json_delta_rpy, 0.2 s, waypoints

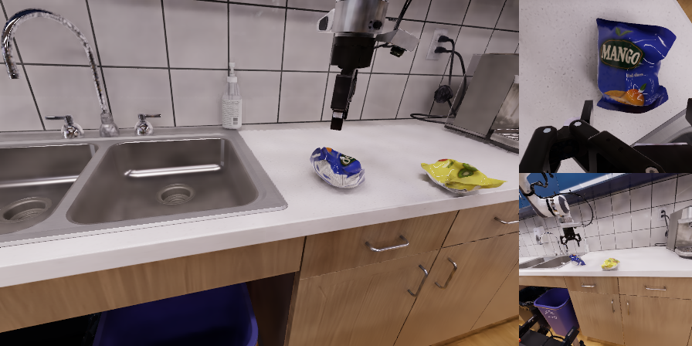R 622 147 329, 2 -2 -100, -80 60 -2, 87. Camera 150 440 469, 86 -23 -45, -23 -97 5

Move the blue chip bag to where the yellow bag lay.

{"arm": {"position": {"x": 1.0, "y": 6.0, "z": 25.8}, "rotation": {"roll": 1.0, "pitch": 1.3, "yaw": 1.0}}}
